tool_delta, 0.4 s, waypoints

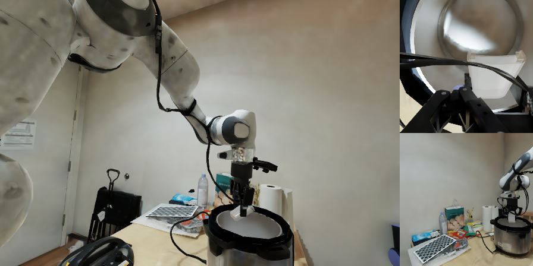R 147 220 578, -3 100 0, 20 1 -98, 51. Camera 484, 0 -7 100, 100 -4 0

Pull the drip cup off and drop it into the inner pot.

R509502633499503500461
